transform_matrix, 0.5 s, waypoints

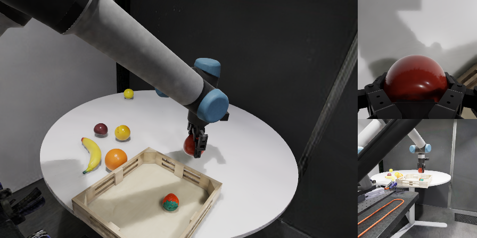R 705 -167 70, 0 0 -100, -67 -74 0, 70. Camera 107 -471 528, 75 47 -47, 58 -81 11
matrix: 0.745 -0.667 -0.003 0.705 -0.667 -0.745 0.001 -0.167 -0.003 0.001 -1.000 0.070; gripper: 0.070

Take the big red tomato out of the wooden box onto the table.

matrix: 0.746 -0.666 0.000 0.735 -0.666 -0.746 -0.001 -0.158 0.001 0.001 -1.000 0.026; gripper: 0.031
